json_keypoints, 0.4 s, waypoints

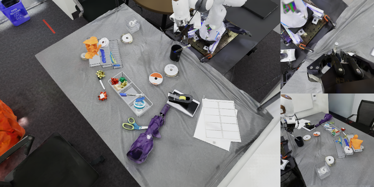R 290 -11 191, -21 26 -94, 77 64 0, 25. Camera 1107 418 1129, -30 -33 -89, -74 67 0
{"arm": {"points": [315.3, -41.7, 304.0, 272.5, -25.2, 190.8, 307.4, 3.9, 190.9]}}

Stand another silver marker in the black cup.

{"arm": {"points": [333.2, -45.3, 367.8, 290.6, -31.3, 254.2, 324.9, -2.4, 253.8]}}
